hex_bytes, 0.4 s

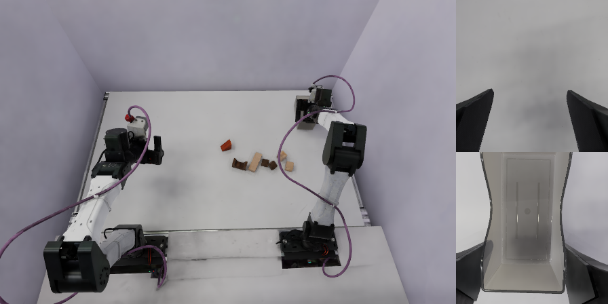R 390 902 722, 5 71 70, 100 -4 -3, 80. L -264 784 466, 22 57 79, 97 -8 -21, 91. Camera 952, 2 86 51, 100 -3 0

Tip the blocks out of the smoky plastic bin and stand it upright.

7DA80082480980581890D800800800800800800000
